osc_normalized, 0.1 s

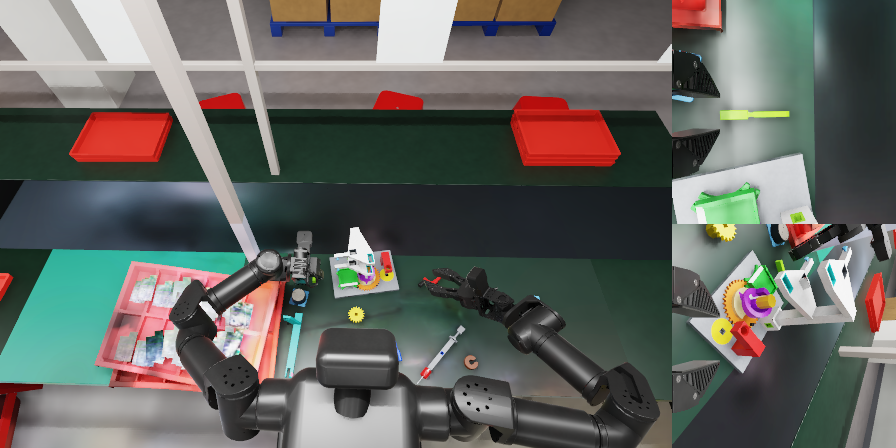R 420 -263 183, 55 65 -53, 76 -64 0, 43. L 466 142 78, 21 0 -98, -2 -100 0, 30. Camera -89 12 1319, 53 3 -85, 3 -100 -2

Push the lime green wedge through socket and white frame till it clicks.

[0.000, 0.000, 0.000, 0.000, 0.000, 0.000, 0.19, -0.004, -0.001, -0.005, 0.009, 0.004, 0.005, 0.43]
